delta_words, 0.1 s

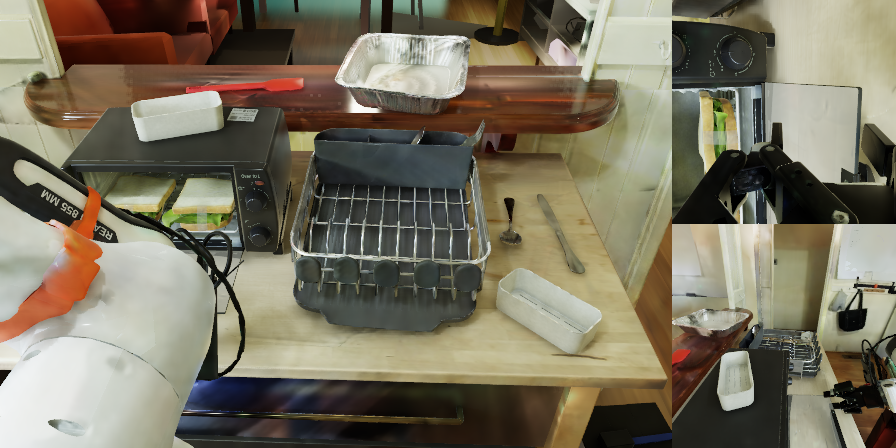R -224 660 685, 24 47 85, -4 88 -48, 60. Camera 713, -1 60 80, 100 2 0

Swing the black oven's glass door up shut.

R right 5 up 1 away 15 tipright 1 close 1
